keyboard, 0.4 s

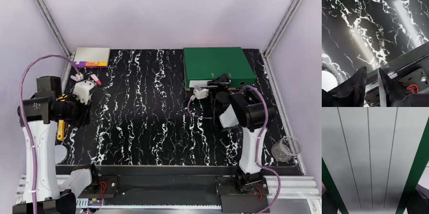R 280 840 644, 2 6 100, 0 -100 6, 68. L -278 691 359, 29 83 47, 86 -1 -50, 15. Camera 949, -1 86 51, 100 2 0

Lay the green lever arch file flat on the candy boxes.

R> f8 k1 x41
